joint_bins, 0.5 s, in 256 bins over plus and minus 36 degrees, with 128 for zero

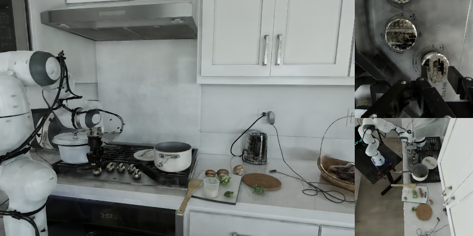R joints 28 -4 22 -138 2 135 -90, 310 371 53, 1 1 -100, -69 -73 -1, 33. Camera 37 -803 498, 55 82 -16, 83 -55 1

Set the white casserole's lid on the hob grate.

127 97 118 164 168 73 146 163
